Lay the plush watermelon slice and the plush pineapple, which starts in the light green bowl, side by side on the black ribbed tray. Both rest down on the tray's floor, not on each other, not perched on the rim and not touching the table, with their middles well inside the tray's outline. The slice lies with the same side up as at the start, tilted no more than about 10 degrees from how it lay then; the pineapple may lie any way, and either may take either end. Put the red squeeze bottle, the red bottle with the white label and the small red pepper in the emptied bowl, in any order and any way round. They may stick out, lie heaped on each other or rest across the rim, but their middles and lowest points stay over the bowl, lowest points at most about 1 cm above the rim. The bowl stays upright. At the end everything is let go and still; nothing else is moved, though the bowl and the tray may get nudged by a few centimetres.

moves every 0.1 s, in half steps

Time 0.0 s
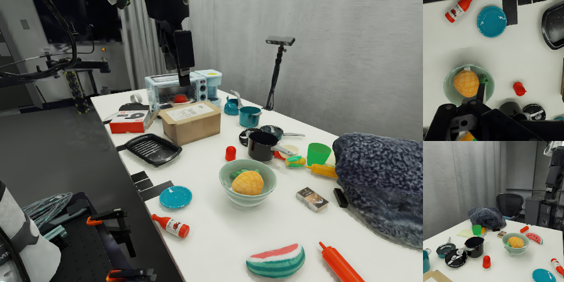C530 R482527364502598520457483589088e377456290

R520518487497502505500
R539534472496504509500
R556550460493504512500
R571556454491504514500
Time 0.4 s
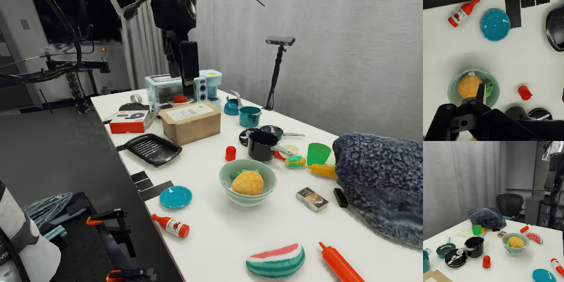C530 R484531361498598519460482590088e380455292

R579556454491502514492
R584554455489502513492
R584552455489502513494
R584552455489502513500
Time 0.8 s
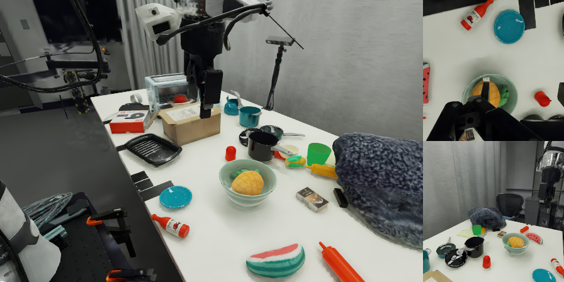C530 R495541354490598515465482592080e392451298

R583552453489502513500
R583552453489502513500
R581552452489500513500
R581552452487500515500
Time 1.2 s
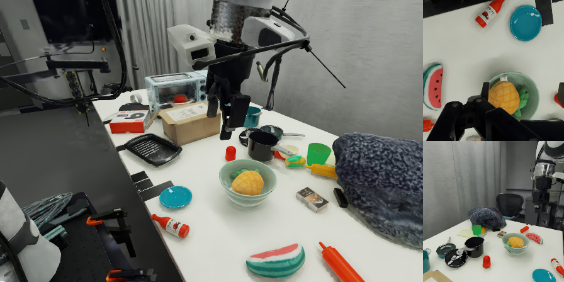C530 R505550347484598512468484593080e405451305

R579552452487500515500
R577550453488502517500
R575550453488502517500
R573550454490502519500
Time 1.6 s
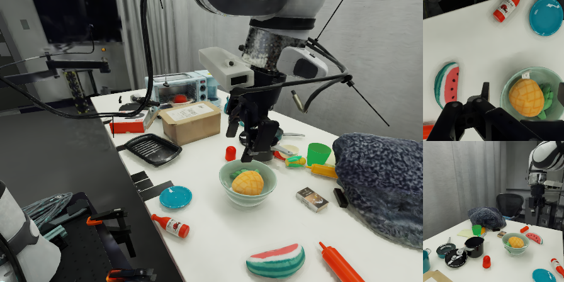C530 R515559340478597506472487595080e419453312

R574550456490502519500
R574550458490502519500
R575550459492502518500
R575550461492502518500
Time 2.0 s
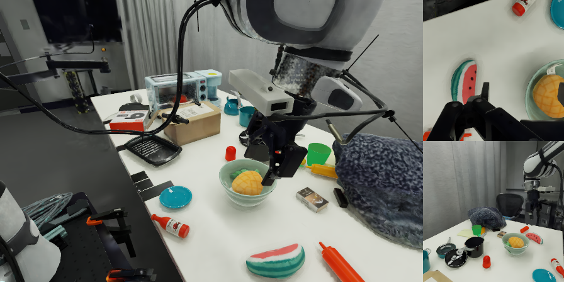C530 R524567332471596501475491596080e432458318

R575550461492502518500
R577550461492504518500
R575550461494504518500
R575552461494504518500
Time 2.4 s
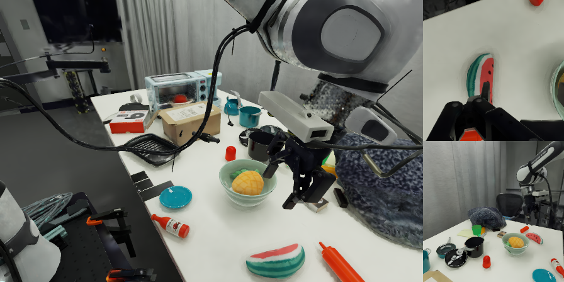C530 R533576325465593497478495597080e446466322

R573556462494502518500
R573558462492502518500
R566558466492502518500
R558556469494502516500
